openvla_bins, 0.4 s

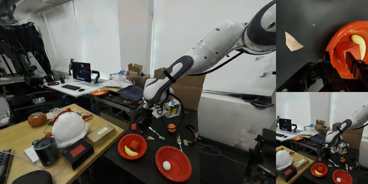R 38 261 617, -14 98 11, -61 0 -79, 34. Camera 563, 1 -93 -36

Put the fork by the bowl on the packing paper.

160 119 156 147 156 123 98
